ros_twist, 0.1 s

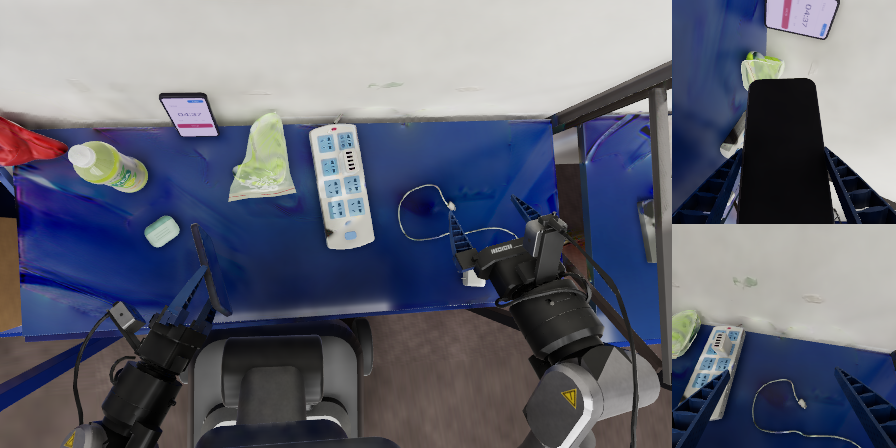R 338 -322 241, 79 20 -58, 25 -97 0, 101. L 228 106 160, 86 -44 -27, 37 17 91, 78. Camera 297 -15 870, 3 -12 -99, 0 -99 12

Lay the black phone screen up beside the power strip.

right_twist: {linear: {x: 0.000, y: 0.000, z: 0.000}, angular: {x: 0.00, y: 0.00, z: 0.00}}
right_gripper: {position: 0.101}
left_twist: {linear: {x: 0.049, y: -0.113, z: 0.056}, angular: {x: -0.82, y: -0.10, z: -0.48}}
left_gripper: {position: 0.037}
